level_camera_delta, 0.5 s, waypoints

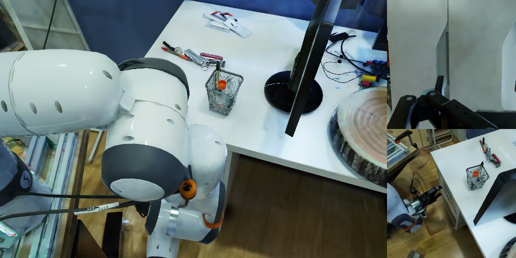R -61 857 573, 6 13 99, 4 -99 13, 88. Camera 748, 0 78 63, 100 0 0

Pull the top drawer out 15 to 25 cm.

R513501539499500500501
